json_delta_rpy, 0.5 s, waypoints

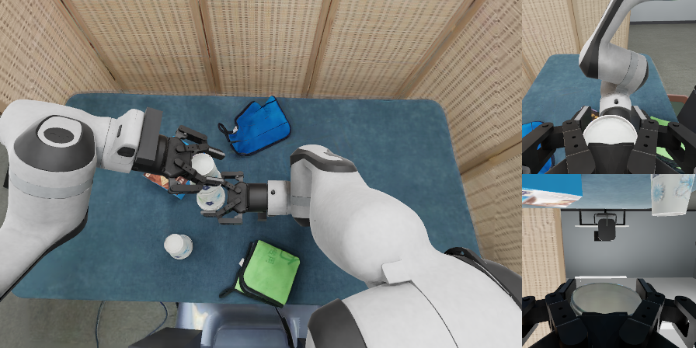R 445 137 172, -8 100 -1, -100 -8 0, 70. L 464 95 337, 5 -87 -49, -100 -6 0, 48. Camera 251 -3 873, 36 1 -93, 8 -100 2

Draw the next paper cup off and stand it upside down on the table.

{"right": {"position": {"x": 0.3, "y": -0.4, "z": 0.0}, "rotation": {"roll": 0.0, "pitch": -0.2, "yaw": 0.0}}, "left": {"position": {"x": -6.4, "y": 12.4, "z": 29.5}, "rotation": {"roll": 0.2, "pitch": 0.3, "yaw": 0.9}}}
